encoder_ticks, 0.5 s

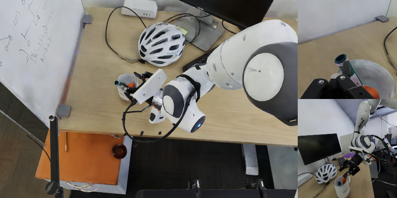R joints -7 51 25 -116 148 132 -17, 607 317 154, 69 66 -31, 71 -69 11, 62. Camera 101 256 965, 46 -1 -89, -2 -100 1
1973,2632,2336,724,3736,3548,1851,62

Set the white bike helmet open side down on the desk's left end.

1941,2508,2340,760,3398,3803,2088,80
